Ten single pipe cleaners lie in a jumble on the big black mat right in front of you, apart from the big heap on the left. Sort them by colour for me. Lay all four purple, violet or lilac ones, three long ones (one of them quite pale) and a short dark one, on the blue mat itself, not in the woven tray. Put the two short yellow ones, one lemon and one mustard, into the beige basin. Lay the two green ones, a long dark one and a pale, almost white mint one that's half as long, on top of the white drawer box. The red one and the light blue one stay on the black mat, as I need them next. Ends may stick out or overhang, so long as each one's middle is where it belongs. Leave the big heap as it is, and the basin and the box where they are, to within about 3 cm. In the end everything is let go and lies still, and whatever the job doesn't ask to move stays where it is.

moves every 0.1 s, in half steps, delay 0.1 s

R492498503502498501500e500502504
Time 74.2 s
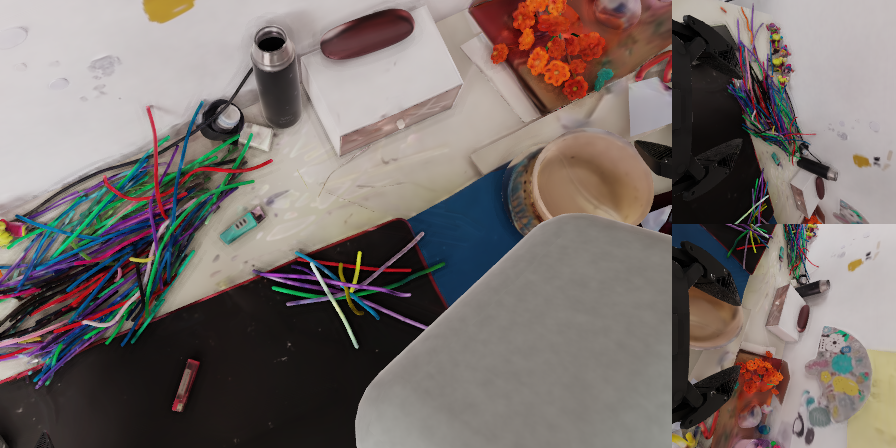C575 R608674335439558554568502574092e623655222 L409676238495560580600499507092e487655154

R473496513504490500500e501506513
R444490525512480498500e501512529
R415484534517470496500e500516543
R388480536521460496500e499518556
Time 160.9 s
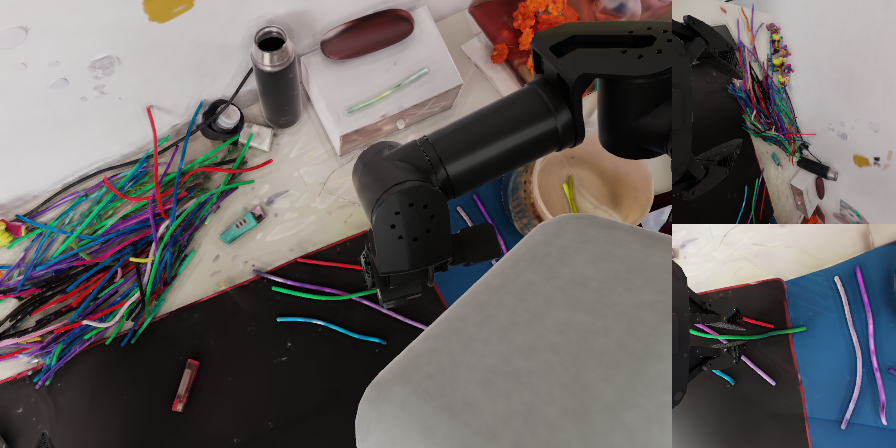C575 R524727283500600499524499403018e579627315 L409676238495560580600499507092e487655154

R502510505
R502506501501498498495
R499502497500500500495
R498502499500500500494
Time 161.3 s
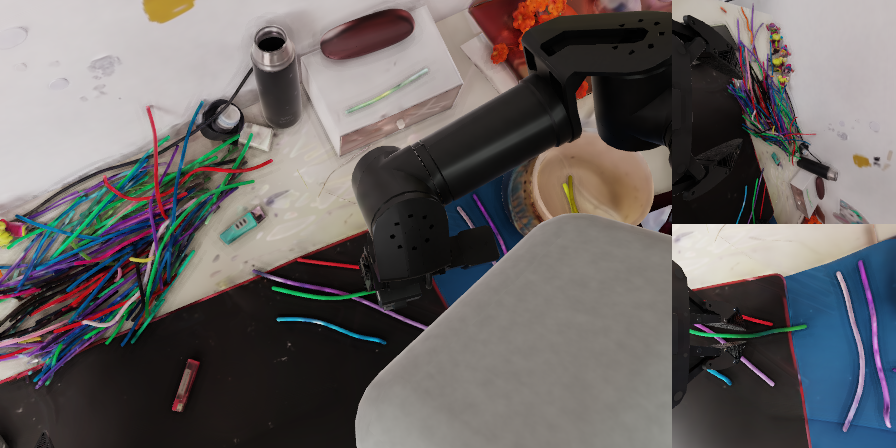C575 R524728283500600500525500403015e578625316 L409676238495560580600499507092e487655154

R500502500500500500494
R501502498500500500495
R500502500500500500495
R500500500500500500495
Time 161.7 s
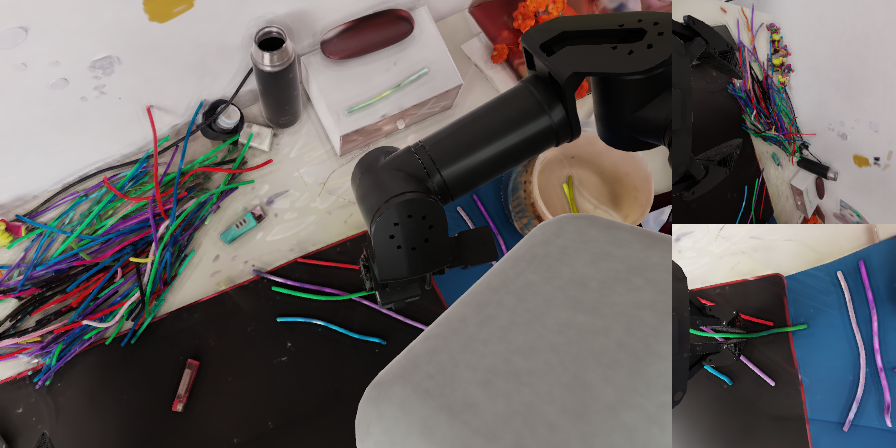C575 R524728283500600500525500403008e578625316 L409676238495560580600499507092e487655154

R500500500500500500495
R500500500500500500495
hold
hold
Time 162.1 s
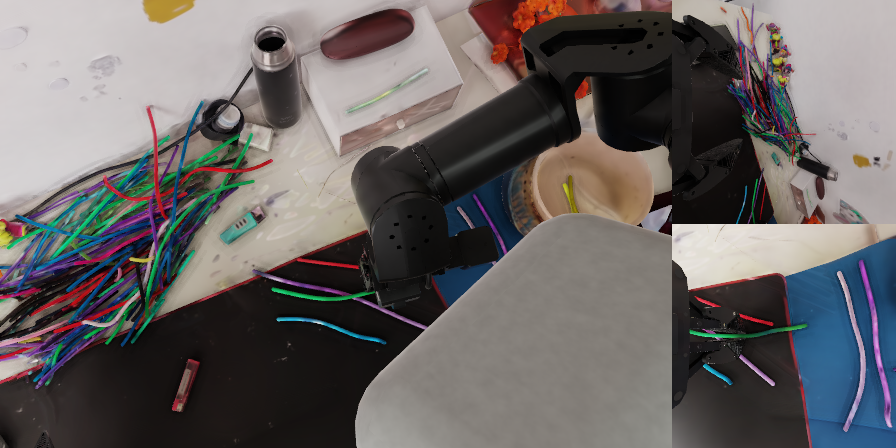C575 R524728283500600500525500403005e578625316 L409676238495560580600499507092e487655154

R500494500500500500507
R500486500
R500476500
R499470502e497468514
R498468504e494464515
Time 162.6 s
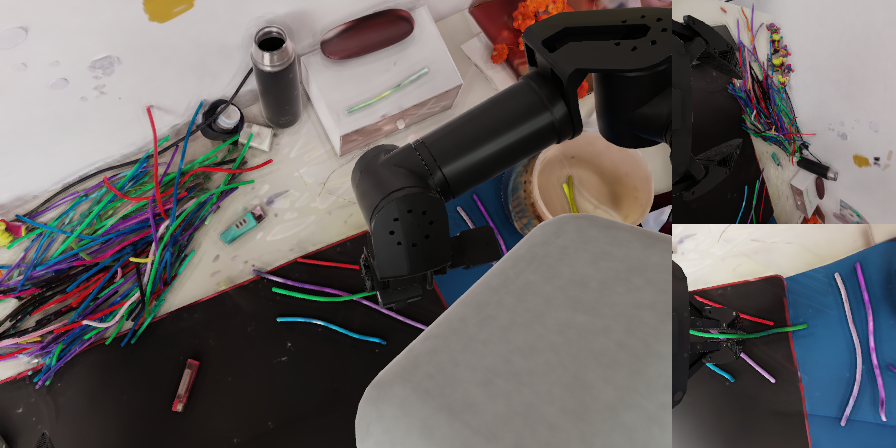C575 R525725282500600499524499403006e578623317 L409676238495560580600499507092e487655154

R500470506
R497470501
R497468501
R497466501
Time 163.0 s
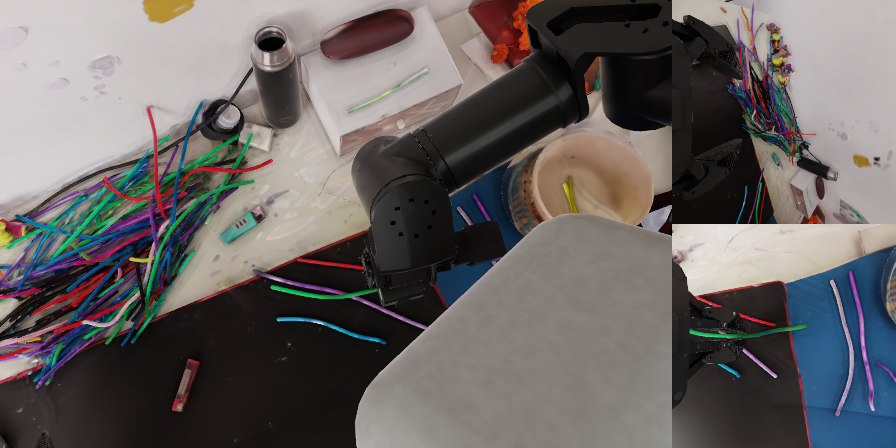C575 R525719283501600500524500403006e577618319 L409676238495560580600499507092e487655154

R498466504
R499468502
R498470504e496466509
R499468502e496464509
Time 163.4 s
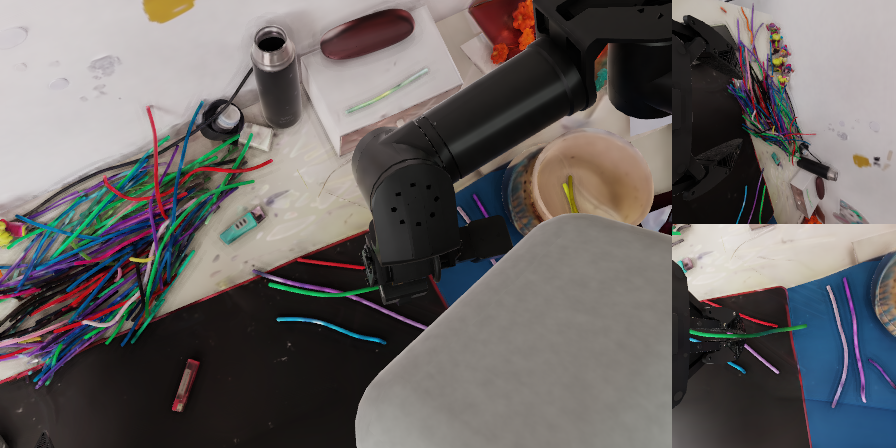C575 R524713283500600500524499403006e577614320 L409676238495560580600499507092e487655154

R498468504
R497468501
R497468501
R497468501
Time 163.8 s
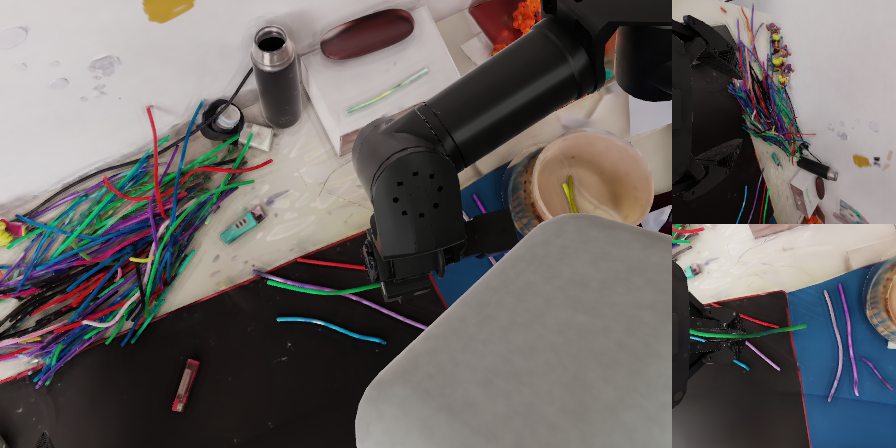C575 R525707283501600500525500403006e577609322 L409676238495560580600499507092e487655154

R497468501
R497480501
R497492503
hold
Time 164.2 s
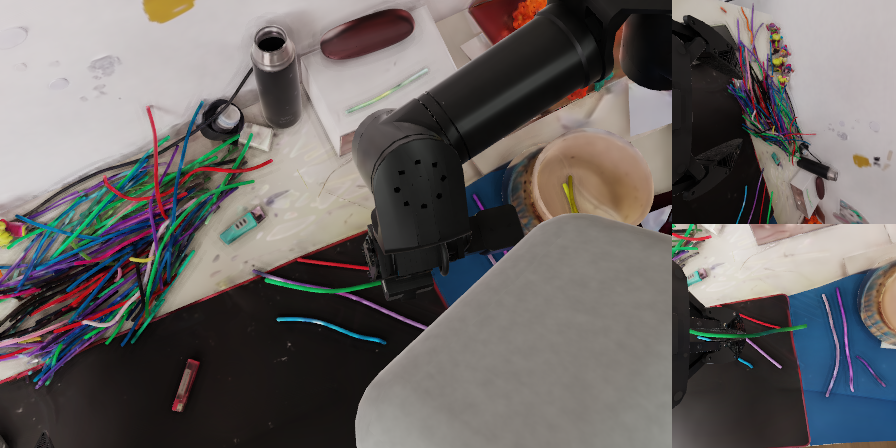C575 R525704283501600500525500403006e577606322 L409676238495560580600499507092e487655154

hold
R498498499500502500500e502498501
R496496494496508500500e502494501
R494494489492518499500e501490503
R491494485489526495500e499488502
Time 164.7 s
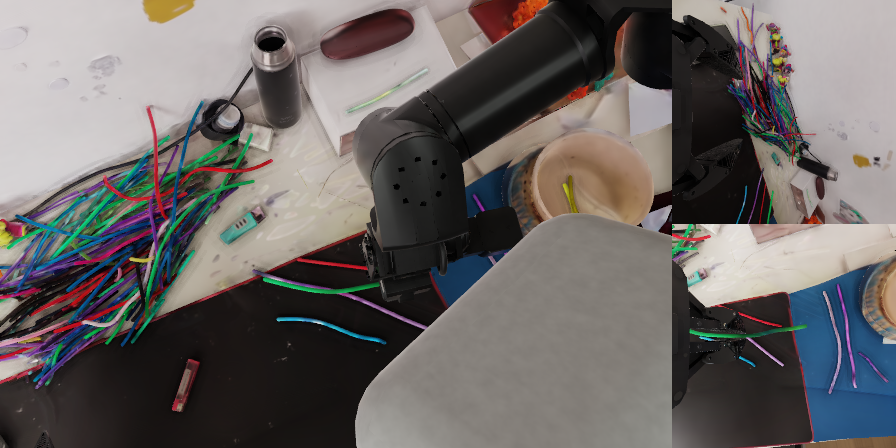C575 R524703281500600497519497402006e577605322 L409676238495560580600499507092e487655154

R485494485487534495500e497486501
R475492488487542495500e497480503
R467490495487550495500e497476503
R458488507487556495500e497474503
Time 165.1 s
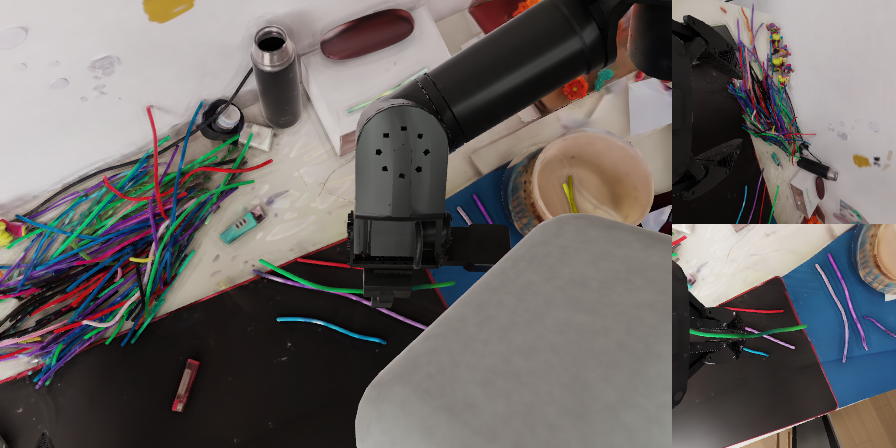C575 R518701278501599486488486402006e576601323 L409676238495560580600499507092e487655154

R450488521488564493500e499472502
R443488539490572492500e497470501
R441490560493576491500e497468501
R443492581497580492500e499466502
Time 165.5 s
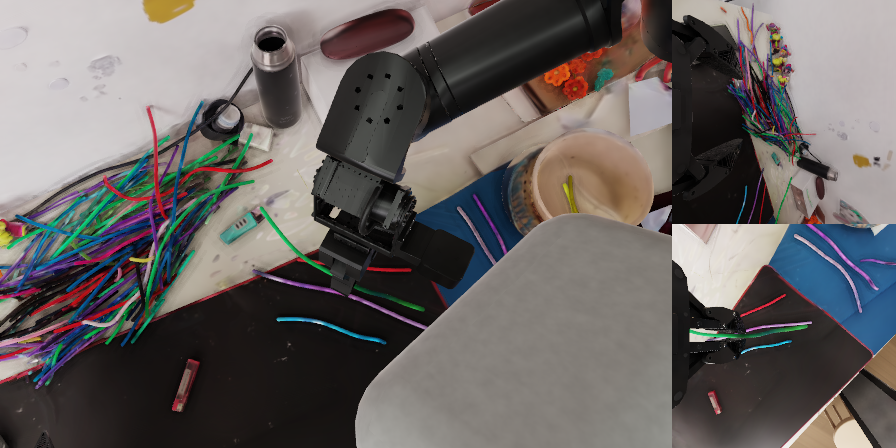C575 R506698284496597477441479422006e576596323 L409676238495560580600499507092e487655154

R447494604499582491500e500466500
R459494622500584489500e498466499
R469494639505588489500e498466499
R488492646507586488500e501466498
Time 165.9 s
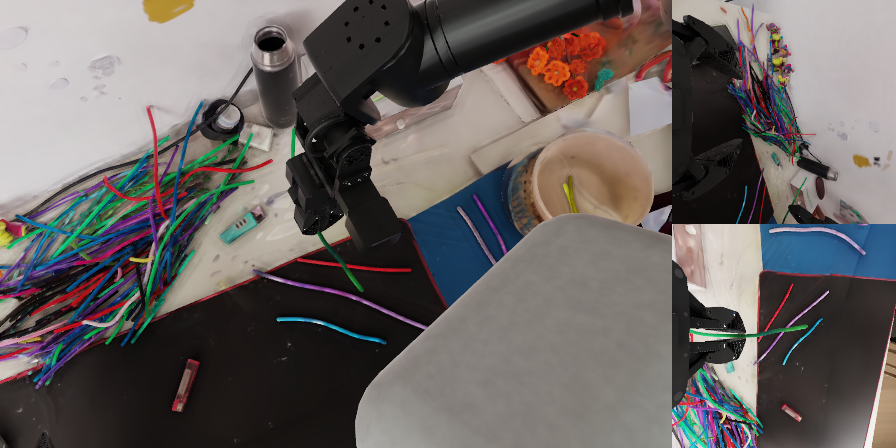C575 R497697307489598481405484472006e576589323 L409676238495560580600499507092e487655154

R506488649507584488500e501466498
R523484650507582488500e500466496
R537480643507580488500e500468496
R548478632508574486500e500472496
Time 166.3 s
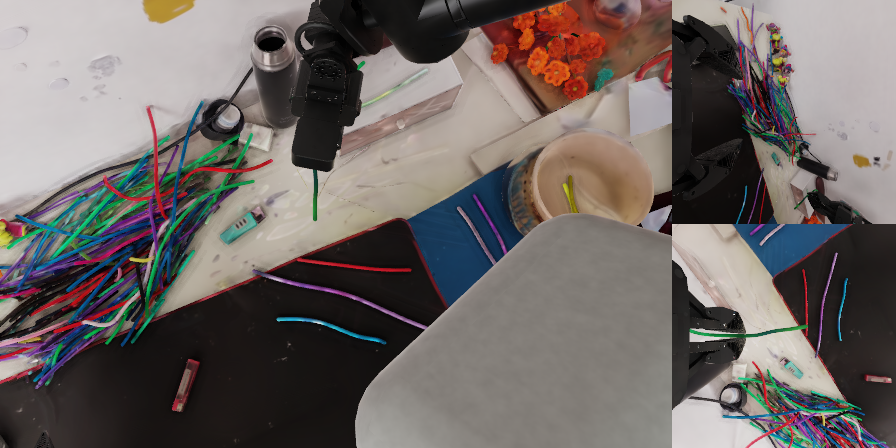C575 R500694337490599492405493531006e577583323 L409676238495560580600499507092e487655154

R554476615505568487500e500474496
R558476595505562489500e502476496
R560476581504556491500e502478496
R553478561503546493500e502480496
